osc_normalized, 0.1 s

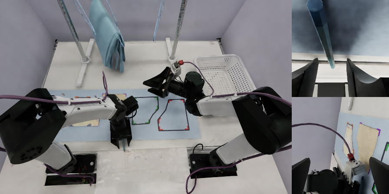R 315 -26 149, 48 86 -15, 16 -26 -95, 90. L 83 92 13, -31 -6 -95, 18 -98 1, 41. Camera -10 7 692, 44 -3 -90, -1 -100 3

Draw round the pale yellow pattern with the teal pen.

[0.000, 0.000, 0.000, 0.000, 0.000, 0.000, -1.00, 0.000, 0.000, 0.000, 0.000, 0.000, 0.000, 1.00]
